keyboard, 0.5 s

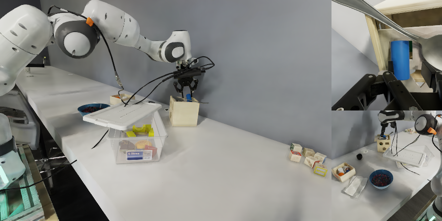R 136 209 921, 22 95 22, -98 21 6, 46. Camera 367, 2 32 95, 100 -6 0

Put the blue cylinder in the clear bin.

-
